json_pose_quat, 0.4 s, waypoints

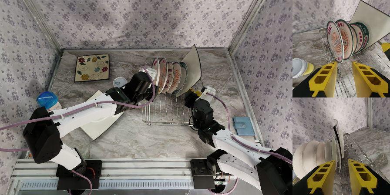R 315 -228 163, 97 -6 -23, -15 -91 -40, 27. L 322 -28 199, 67 -44 -59, -47 -88 12, 31. Camera -111 -4 852, 50 0 -87, -1 -100 -1
{"right": {"position": [0.315, -0.228, 0.163], "rotation": [0.111, -0.762, 0.185, -0.611], "gripper": 0.027}, "left": {"position": [0.322, -0.028, 0.199], "rotation": [0.161, 0.871, -0.191, 0.422], "gripper": 0.031}}

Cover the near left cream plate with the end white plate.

{"right": {"position": [0.357, -0.224, 0.152], "rotation": [0.114, -0.758, 0.186, -0.614], "gripper": 0.028}, "left": {"position": [0.322, -0.027, 0.199], "rotation": [0.160, 0.871, -0.189, 0.424]}}
